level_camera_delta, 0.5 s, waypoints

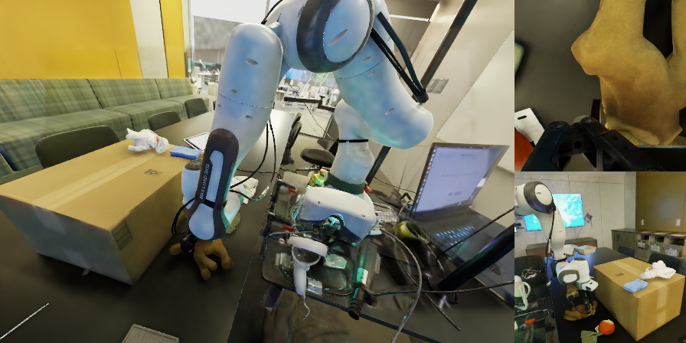R -130 575 380, -2 100 0, -43 -1 -90, 71. Camera 625, 8 52 85, 99 -15 0

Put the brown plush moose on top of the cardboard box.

R512426499500500498460
